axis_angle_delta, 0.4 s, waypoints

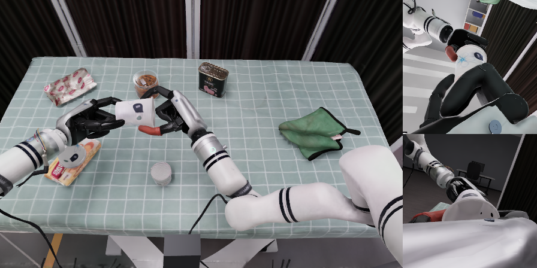R 406 113 209, -8 99 7, 97 7 24, 62, tips -17 90 127, -27 141 144, -26 81 86, -46 82 82, -62 81 71. L 402 163 206, 14 -97 22, 95 7 -31, 52, tips 8 92 125, 24 134 146, 27 81 88, 40 86 67, 56 85 55. Camera 20 -17 707, 56 0 -83, 3 -100 2

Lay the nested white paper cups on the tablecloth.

right position: 0.0 0.0 0.0; rotation: -0.71 0.70 -0.12 0.1; gripper: 5.7
left rotation: -0.97 -0.22 0.04 0.5; gripper: 8.2; thumb: 0.1 -0.3 0.3; index: 0.0 0.5 0.1
